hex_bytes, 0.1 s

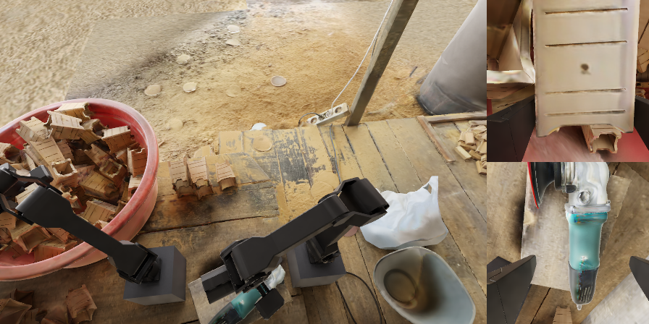R 3 747 117, 1 100 0, 61 -1 -79, 86. L -687 721 360, -5 99 9, 75 -2 66, 74. Camera 1009, -2 83 56, 100 2 0

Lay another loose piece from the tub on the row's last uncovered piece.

8008008008008008000008038057FF8008008009E6
